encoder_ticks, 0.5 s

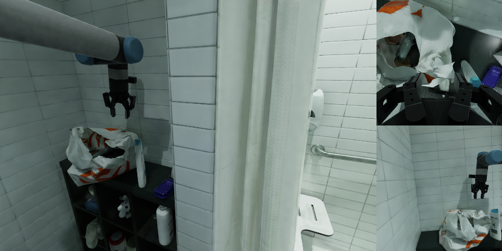R joints -194 -75 83 -99 -82 -18, 627 15 606, 5 13 -99, 7 -99 -13, 52. Camera -71 -427 798, 93 19 -31, 19 -98 -2
-163,1198,2994,917,1119,1840,52

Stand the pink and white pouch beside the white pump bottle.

-311,1103,3221,592,1078,1613,53
